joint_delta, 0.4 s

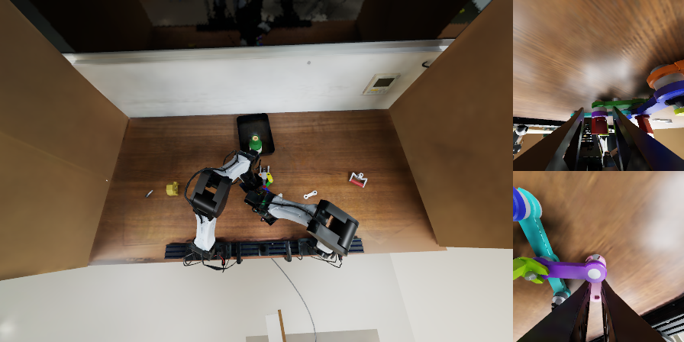R joints 57 101 51 -42 0 108, 151 -18 15, -2 -1 -100, -76 -64 2, 14. L joints -29 122 80 -61 26 -62, 255 25 27, -40 -29 -87, 59 -80 -1, 39. Camera 28 26 910, 37 0 -93, -4 -100 -1

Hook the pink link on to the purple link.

R500495501503501499486 L500500500500502500501
